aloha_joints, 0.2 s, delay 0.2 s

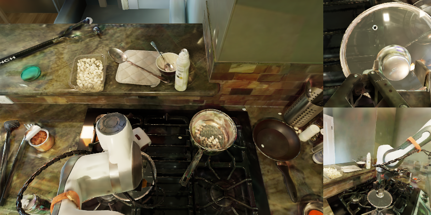R joints 4 -8 13 -141 4 132 17, 439 137 117, -3 2 -100, 7 100 1, 58. Camera 230 0 875, 54 4 -84, 6 -100 -1
[0.062, -0.131, 0.230, -2.453, 0.067, 2.308, 0.303, 0.66]

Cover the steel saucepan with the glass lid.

[0.061, -0.142, 0.239, -2.479, 0.042, 2.346, 0.317, 0.04]
